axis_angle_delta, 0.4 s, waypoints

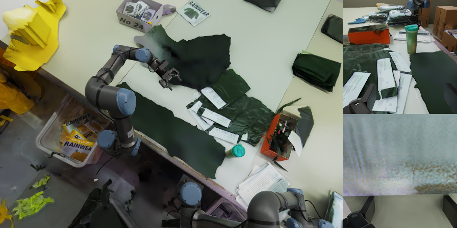R 202 -946 0, -1 0 -100, 92 -39 -1, 88. L 530 104 265, -17 -94 -31, -98 18 0, 88. Camera 14 -164 1334, 29 17 -94, 52 -86 0

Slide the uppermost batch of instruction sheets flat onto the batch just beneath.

right position: 0.4 0.7 0.2; rotation: -0.90 -0.40 -0.15 0.1
left position: 0.0 0.0 0.0; rotation: -0.82 0.10 0.57 0.3; gripper: 8.7
